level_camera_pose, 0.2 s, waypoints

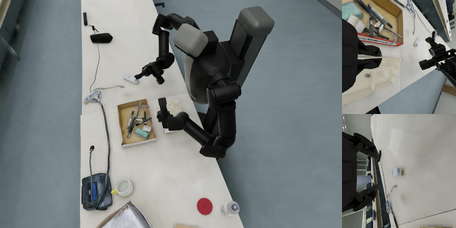R -262 1072 1047, -67 62 42, -53 0 -85, 92. L -67 1106 702, -16 70 70, 98 1 21, 3. Camera 1208, 0 85 53, 100 0 0
R435768512433562542447500415092 L483777425484570570598501521003

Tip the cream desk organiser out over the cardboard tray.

L484778426485570570598500521000
